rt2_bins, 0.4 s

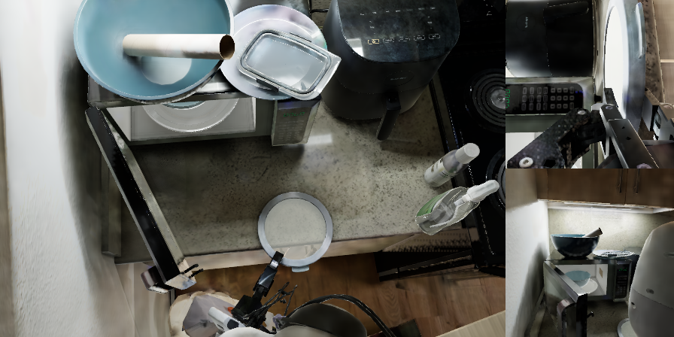R 429 153 12, 66 -75 -2, -2 2 -100, 27. Camera 342 252 1126, 27 -10 -96, -34 -94 0

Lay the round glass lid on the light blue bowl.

0 128 128 128 128 128 127 255
